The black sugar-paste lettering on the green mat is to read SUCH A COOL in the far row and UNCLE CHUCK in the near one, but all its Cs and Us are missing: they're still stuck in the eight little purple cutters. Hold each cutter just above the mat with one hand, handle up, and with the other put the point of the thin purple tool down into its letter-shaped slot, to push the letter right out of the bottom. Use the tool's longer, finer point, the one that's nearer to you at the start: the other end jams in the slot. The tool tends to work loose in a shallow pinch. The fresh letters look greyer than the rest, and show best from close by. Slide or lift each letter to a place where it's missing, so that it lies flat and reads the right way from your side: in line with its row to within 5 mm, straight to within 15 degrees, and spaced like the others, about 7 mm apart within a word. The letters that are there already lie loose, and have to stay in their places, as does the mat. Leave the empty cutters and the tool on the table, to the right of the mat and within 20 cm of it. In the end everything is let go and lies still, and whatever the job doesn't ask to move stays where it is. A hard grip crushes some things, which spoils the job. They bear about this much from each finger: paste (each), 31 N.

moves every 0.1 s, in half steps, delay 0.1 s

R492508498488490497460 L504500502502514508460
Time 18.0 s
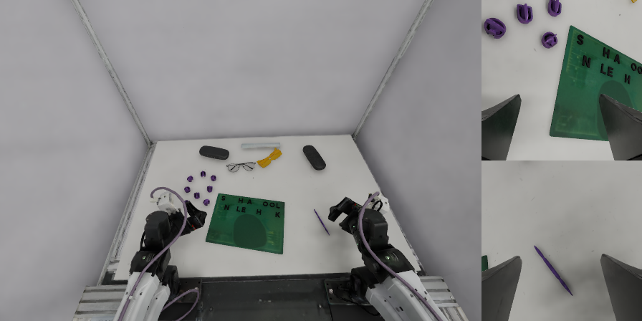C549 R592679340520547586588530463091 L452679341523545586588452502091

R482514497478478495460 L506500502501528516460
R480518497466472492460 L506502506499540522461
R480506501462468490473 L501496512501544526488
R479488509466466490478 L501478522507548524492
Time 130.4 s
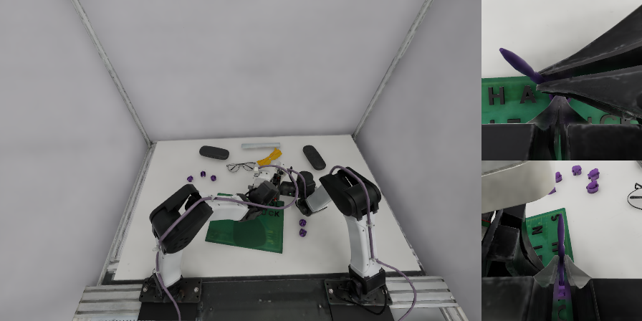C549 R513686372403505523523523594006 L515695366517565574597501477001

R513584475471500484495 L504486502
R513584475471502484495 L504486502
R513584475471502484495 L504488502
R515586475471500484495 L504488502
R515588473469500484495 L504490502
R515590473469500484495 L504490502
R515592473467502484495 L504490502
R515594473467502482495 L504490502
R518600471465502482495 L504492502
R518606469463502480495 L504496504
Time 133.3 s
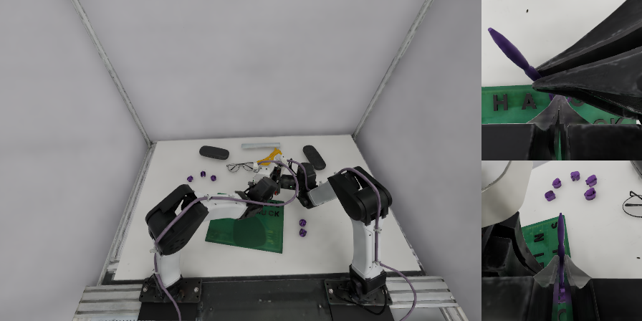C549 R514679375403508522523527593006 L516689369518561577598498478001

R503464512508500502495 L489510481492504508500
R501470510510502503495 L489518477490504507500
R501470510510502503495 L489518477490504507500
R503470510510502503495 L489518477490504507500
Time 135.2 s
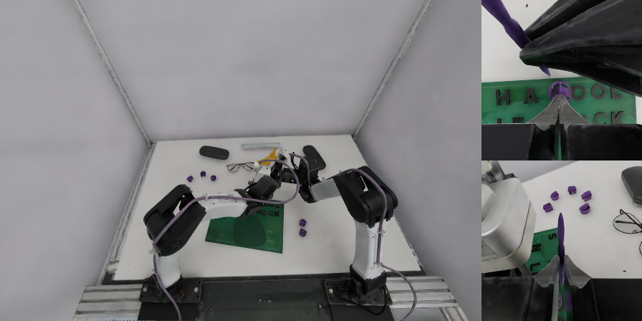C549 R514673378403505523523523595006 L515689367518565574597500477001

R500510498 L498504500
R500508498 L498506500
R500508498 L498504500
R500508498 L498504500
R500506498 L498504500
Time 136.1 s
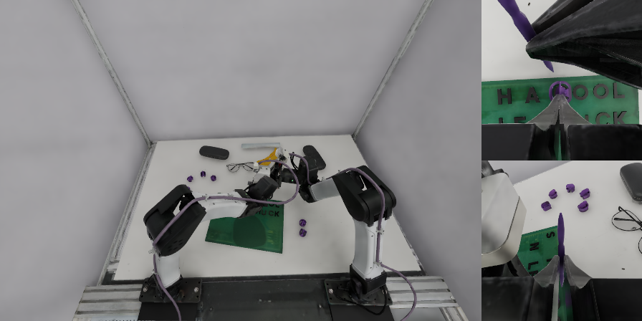C549 R515674380403506524524524594006 L515689367517565574597500477001

R560488497494500498495 L496470500
R567482480494500498495 L511468487500500500500
R568476466494500498495 L529464474502504498500
R580474458494500498495 L544458460504508496500
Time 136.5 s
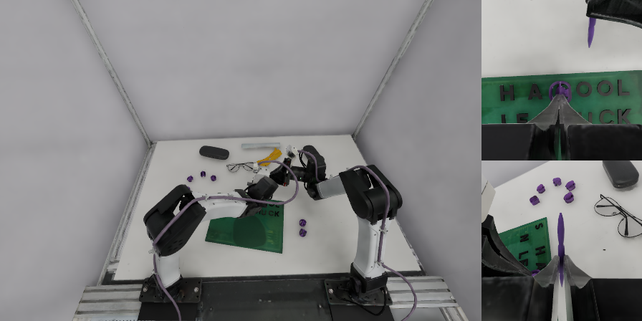C549 R525676382404508528529528591006 L514690366515567573597502478001

R564474467 L544456468504508494500
R566478469498500498495 L550456463504508492500
R566482467496502498495 L554458459504508492500
R580484462492504498495 L567458445504512492500
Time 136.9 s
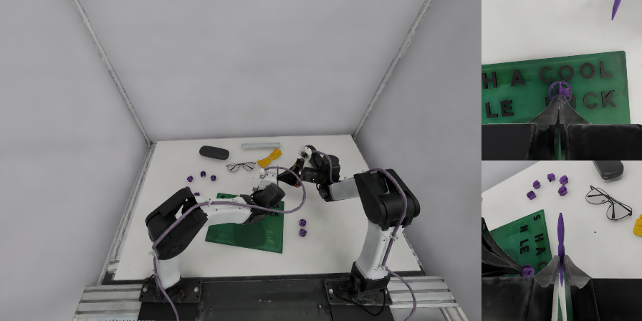C549 R537674380406510533534530589006 L519690359518567572596503473001

R564480471 L558458455504510492500
R551478475498500500495 L560460457504510492500
R540484472498498500495 L558464457504508494500
R546486470496500500495 L567466445504510496500
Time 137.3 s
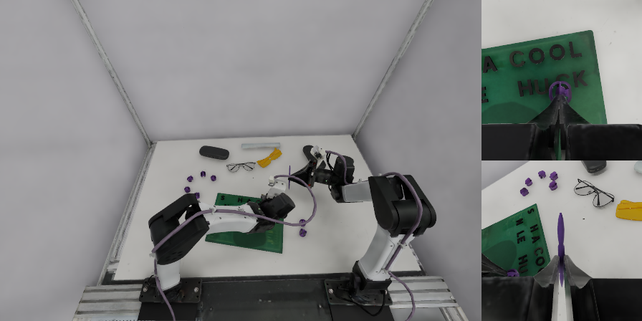C549 R548673379408512538540531586006 L526689350524566571594502466001

R537482476 L556470455502508496500
R519480479 L555480453502510498500
R499486476500492502495 L551492453500508502500
R493490476498492502495 L559494443500510502500
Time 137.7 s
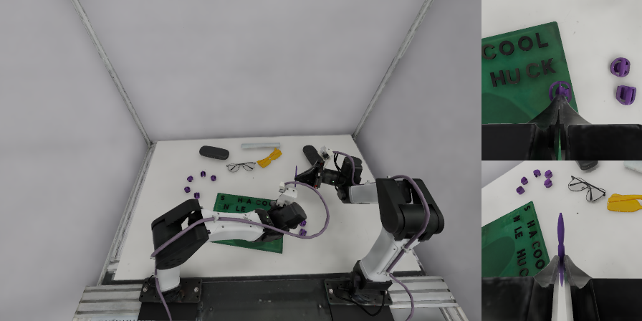C549 R554672378410513541543531585006 L535686342530565570592500460001

R493490478500492502495 L553492451500510502500
R495488482500494502495 L553490451500510500500
R497488490 L554488455502510500500
R498494494 L567486445502512498500
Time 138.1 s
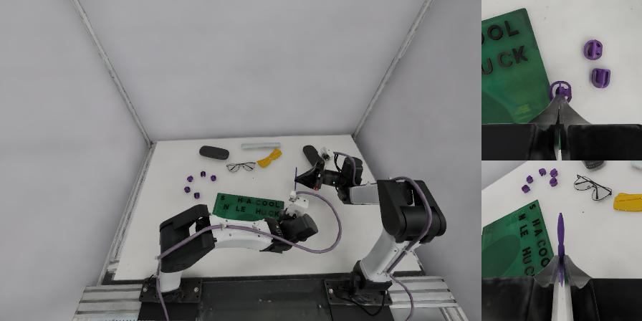C549 R553671376409512539541531586006 L542686333535565568589500454001

L559488451502510498500
L559492451500510498500
L554494461502508496500
L552494467502506496500
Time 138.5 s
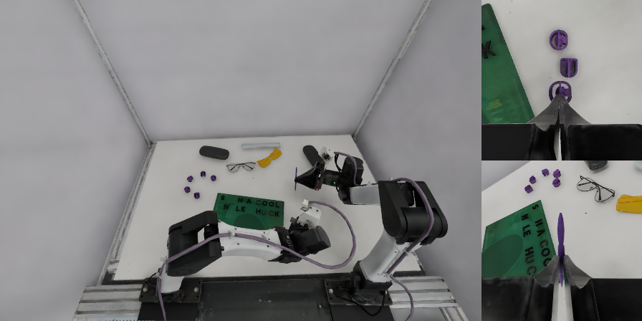C549 R553670375408512538540531586006 L550686325540564565585499448001

L537510476
L525516489
L518520501
L514516505
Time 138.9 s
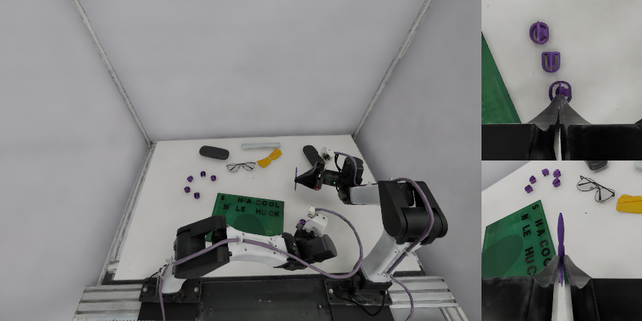C549 R553670375408512538540531586006 L554689321542564564584500446001

L510520503500498498500
L502522502
L498528502500500504500
L496530502
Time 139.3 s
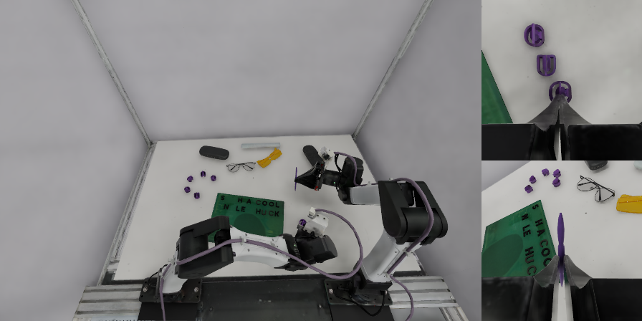C549 R553670375408512538540531586006 L555691321543563564584498446001

L496530502
L496528502
L498522502
L498516502
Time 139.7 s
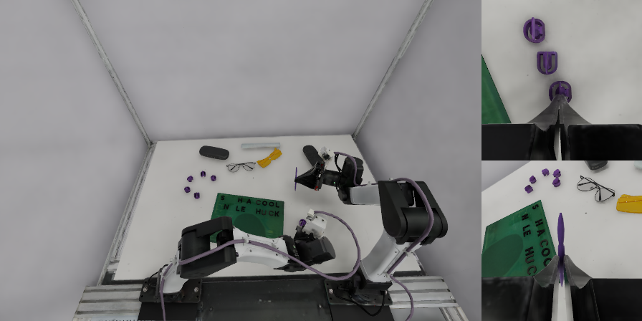C549 R553670375408512538540531586006 L554694321542564564584499446001

L500510502
L498510502
L498510502
L498510502
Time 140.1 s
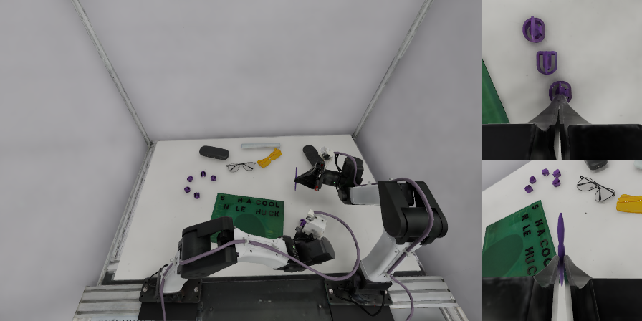C549 R553670375408512538540532586006 L555694321542564564584499446001

L498510502
L498508502
L498506502
hold
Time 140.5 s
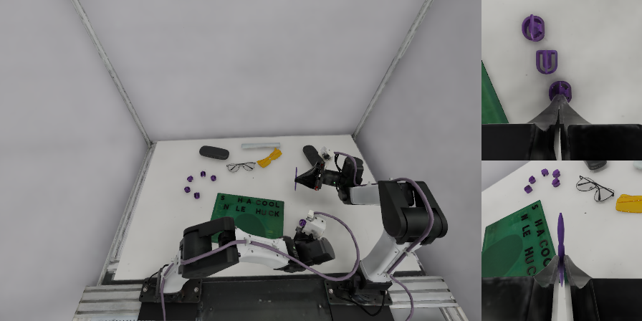C549 R553671375408512538540532586006 L554695321542564564584499446001

hold
hold
L500498500500500502532
L500498500500500502532
L500498500500500502527
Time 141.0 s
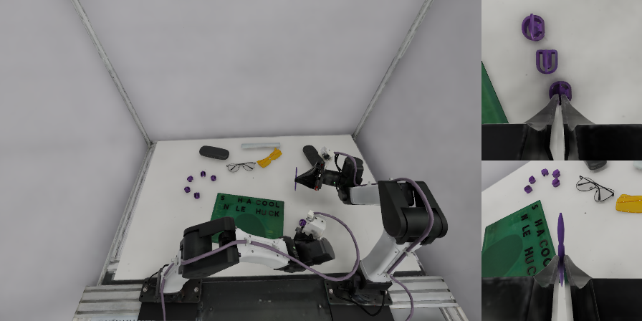C549 R553671375408512538540532586006 L554696321542564564584499446017

hold
hold
hold
hold
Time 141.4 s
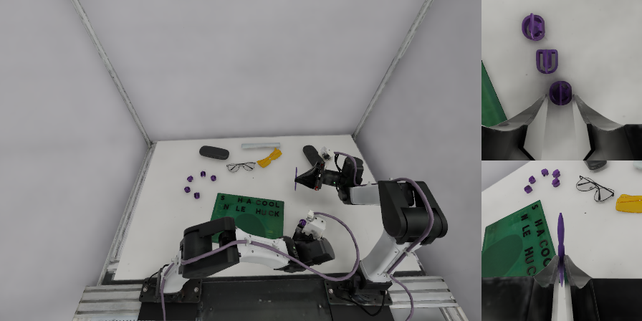C549 R553671375408512538540532586006 L554696321542564564584500446031

L498488500500500502507
L498478500500500502507
L502464498500500500506
L510448497498500496500
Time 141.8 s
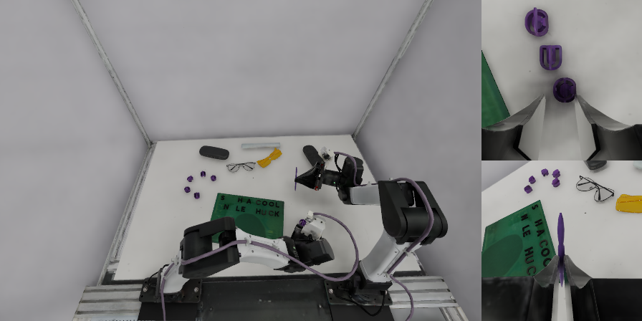C549 R553671375408512538540532586006 L553697321539566564584502446036

L491446518494496494500
L468448536488490491500
L466454534488490491500
L450460545486486491500
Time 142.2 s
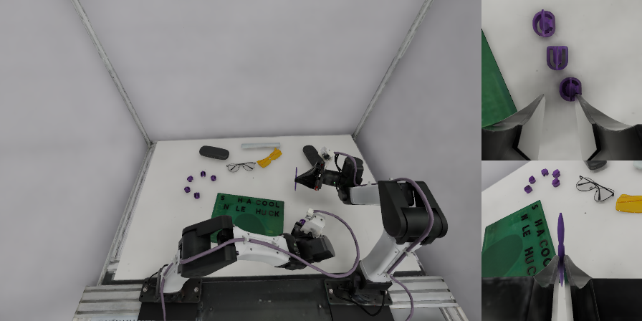C549 R553671375408512538540532586006 L551694324537568564585503447036

L440474541484486495500
L426490542480486497500
L440490531484490497500
L440488533484488495500
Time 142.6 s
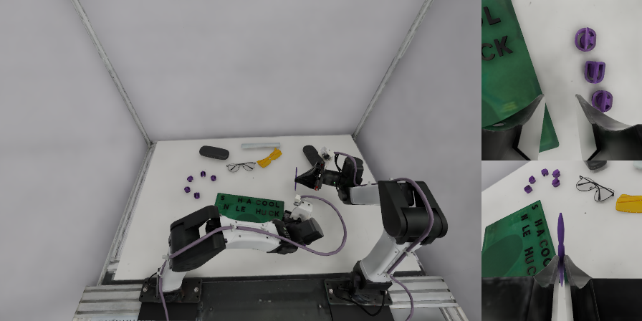C549 R553671375408512538540532586006 L542692332531571564589502455036

L442484531482488493500
L434484537480486495500
L444484529484488493500
L442484533484488493500
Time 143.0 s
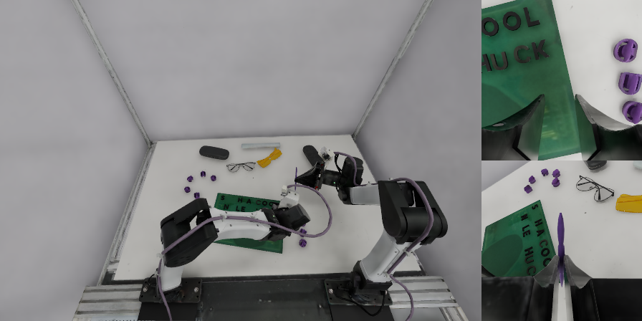C549 R553671375408512538540532586006 L533691340525574562592500462036

L440490529484488495500
L432490536480488495500
L444488529484490495500
L440488531484490495500
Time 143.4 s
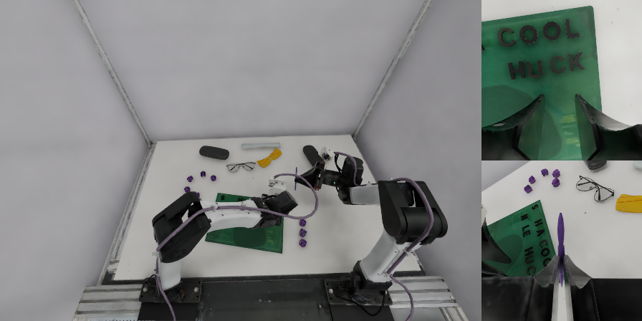C549 R553671375408512538540532586006 L524691348520578559596498470036

L440488527484490497500
L432490532482490497500
L443490525486492497500
L442486529486490495500
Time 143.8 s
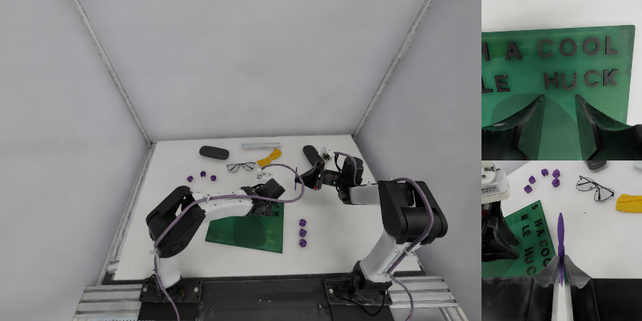C549 R553671375408512538540532586006 L515692355514582556598498479036

L446482529486492495500
L442480537484490493500
L454476534488492493500
L458470540490490491500
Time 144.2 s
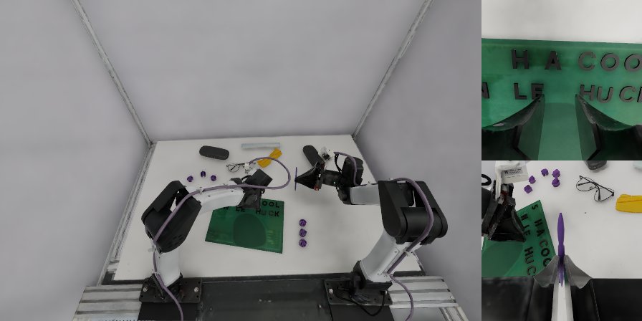C549 R553671375408512538540532586006 L504693361507586551599499487036

L462470542490490491500
L455472550488490491500
L462478540488490493500
L456490540486490495500
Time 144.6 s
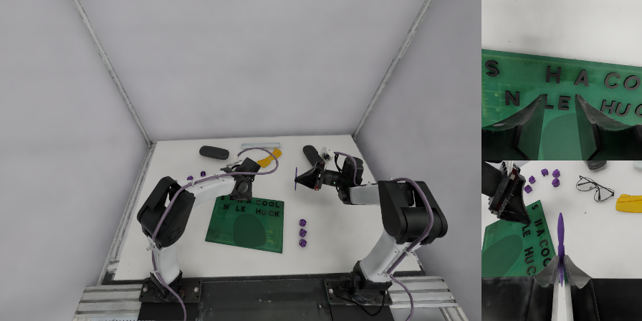C549 R553671375408512538540532586006 L495690369504588548600498496036

L454498536482490497500
L448500541480490497500
L456496534484492495500
L452494536486490495500
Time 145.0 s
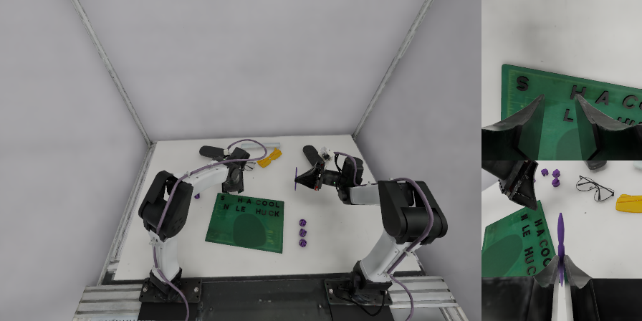C549 R553671375408512538540532586006 L487690377499590543600499504036

L454492532484490497500
L450492543482488495500
L460494534486490495500
L454496534486488495500
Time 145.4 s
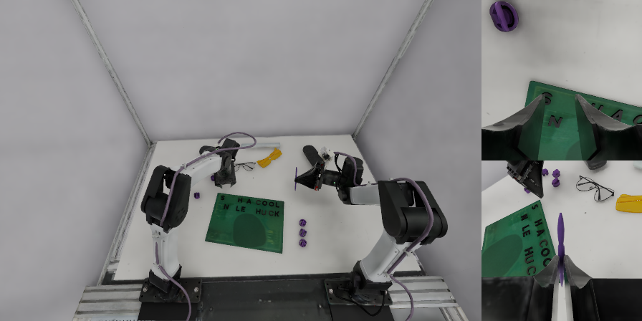C549 R553671375408512538540532586006 L478690384495593538599500512036

L456494536486490495500
L455490552488488493500
L464492544490490493500
L462496540492490494500
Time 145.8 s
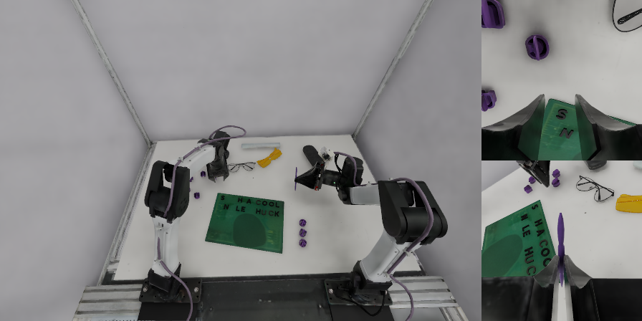C549 R553671375408512538540532586006 L470690393492594533598501520036

L472498535494492494500
L480496539496494492500
L488496535498496492500
L493506520498498492500
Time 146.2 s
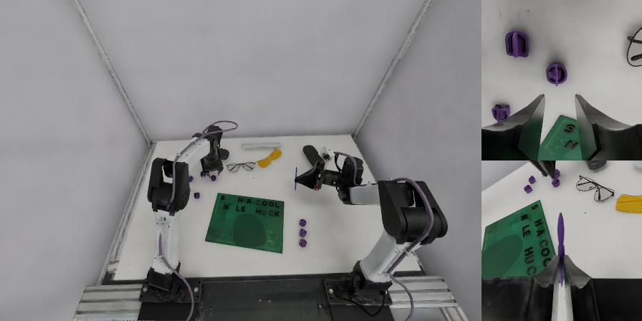C549 R553671375408512538540532586006 L464691400490594531597501526036

L498514506496500494500
L506518498496502494500
L510520497498502492500
L510520497498502492500
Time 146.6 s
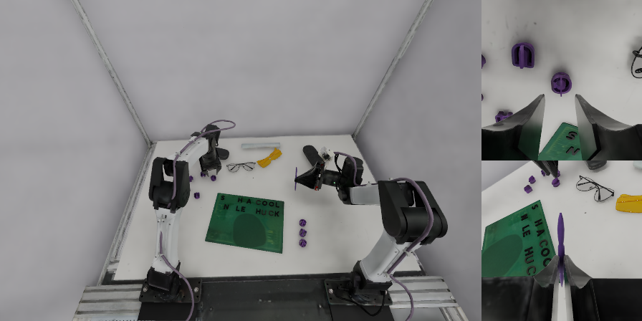C549 R553671375408512538540532586006 L462692401490595530596502527036

L510522495498502492500
L508524492496502494500
L507526490496502494500
L506524492496500494500
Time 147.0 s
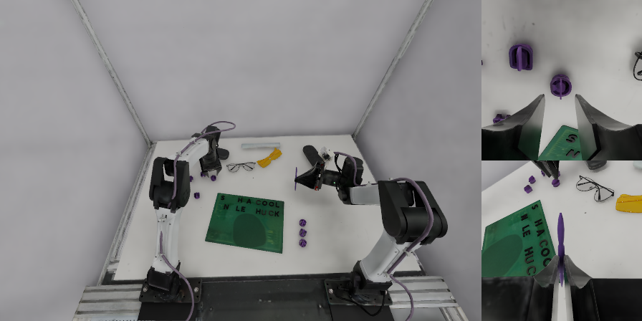C549 R553671375408512538540532586006 L462694401490595530596502527036

L508520492496500494500
L508516494496500494500
L508512494498500494500
L508510494498500494500
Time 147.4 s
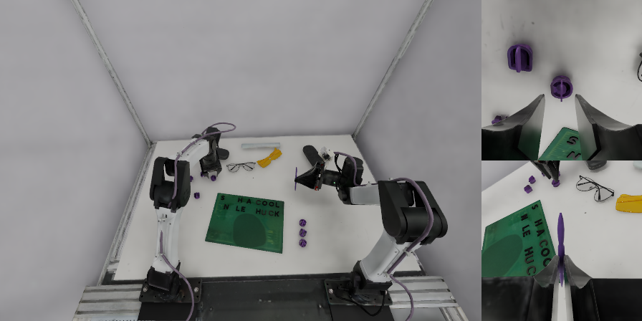C549 R553671375408512538540532586006 L462695401490595529596502527036

L508510494498500492500
L508508496498502494500
L506504496
hold
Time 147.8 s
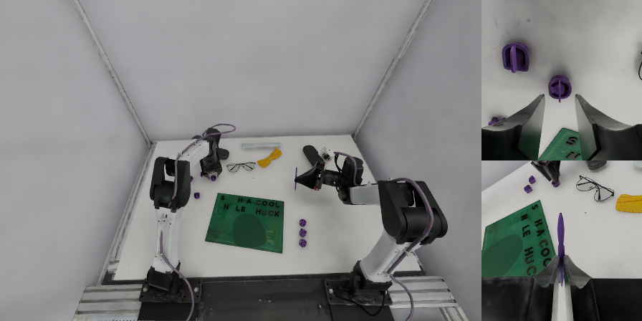C549 R553671375408512538540532586006 L463696400492595528597501526036

hold
hold
hold
hold
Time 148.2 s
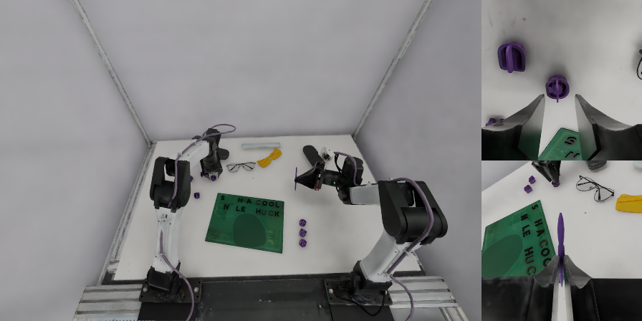C549 R553671375408512538540532586006 L463697400493596528597500526036

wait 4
L500498500500498500464
L498498502500498500464
L498498500500500500475
hold
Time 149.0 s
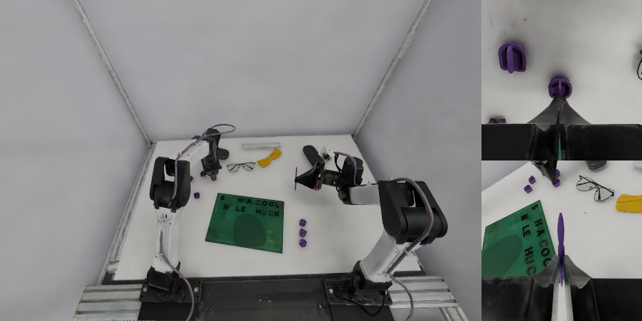C549 R553671375408512538540532586006 L463697400493596528597500526001

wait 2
L500480500500496500500
L500460498500492500500
L498458496500478500500
L498454496504466498500
L498460496506456500500
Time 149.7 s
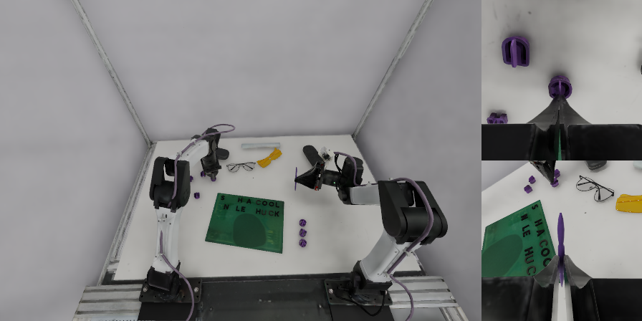C549 R553671375408512538540532586006 L463696399492596526595500530001

L496464494506448500500
L495464490506444502500
L495464488506440502500
L495464486506440502500
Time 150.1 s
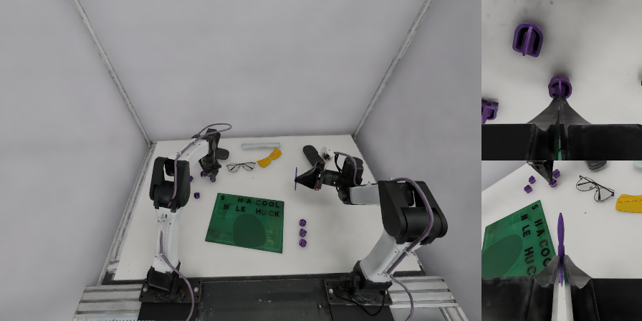C549 R553671375408512538540532586006 L462696397487597523587500550001

L495464484508438502500
L497464484506440502500
L497466480506440504500
L497472476504440504500
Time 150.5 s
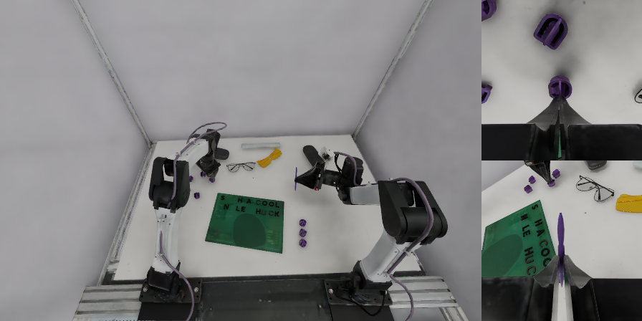C549 R553671375408512538540532586006 L462695396481596519570499572001

L497474474504440504500
L499474474502442504500
L501474472502442504500
L502474470502442504500
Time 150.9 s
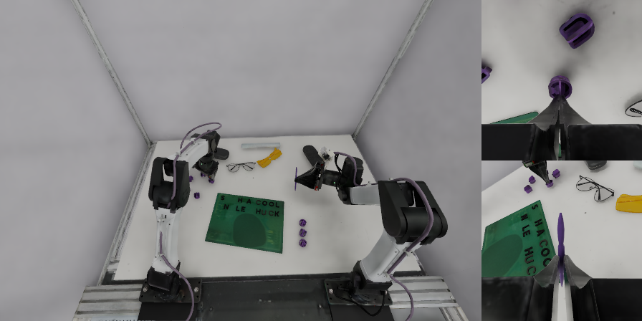C549 R553671375408512538540532586006 L461695394477596514547499588001

L502474470502442506500
L499474472502444506500
L499474474502448506500
L499478480504456506500
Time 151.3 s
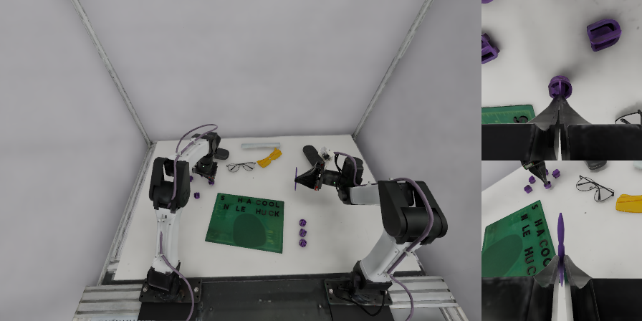C549 R553671375408512538540532586006 L462695391475597507522499598001

L501480486504464504500
L503486486504478506500
L501492482500488506500
L501498480498494506500
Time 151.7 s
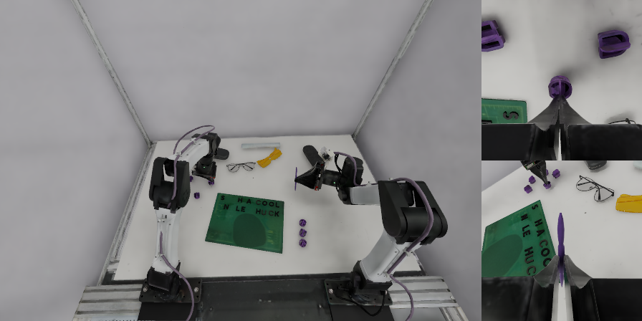C549 R553671375408512538540532586006 L461695391474596504506497600001

L501500480498498506500
L501500482498500506500
L503496486500500506500
L505492490
